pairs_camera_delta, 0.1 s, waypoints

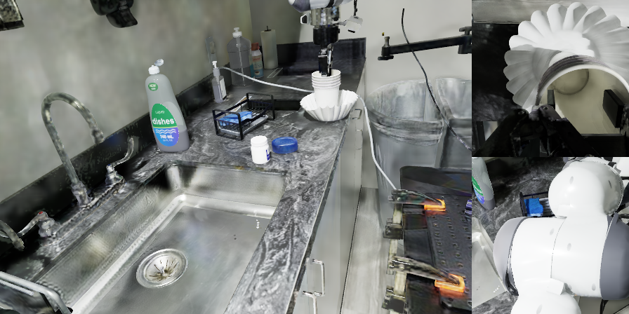R 291 -248 1027, 15 88 46, -36 48 -80, 54. Camera 428, -15 -87 -47

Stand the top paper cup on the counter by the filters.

position x=-8 y=-53 z=-31 rotation rx=+0.0 ry=-0.2 rz=-0.1 grip=+1
